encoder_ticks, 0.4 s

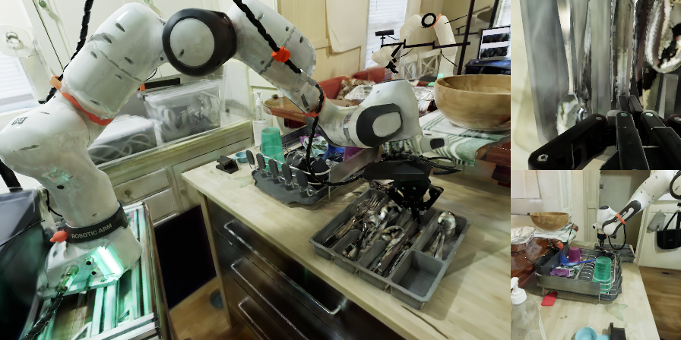R joints -13 52 -5 -81 -18 143 -23, 729 -258 40, 11 -29 -95, -33 89 -31, 2. Camera 172 -647 495, 30 84 -44, 92 -38 -10
1899,2637,1995,1128,1848,3671,1782,2

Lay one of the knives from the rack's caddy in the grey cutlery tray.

1899,2638,1997,1128,1845,3665,1797,0
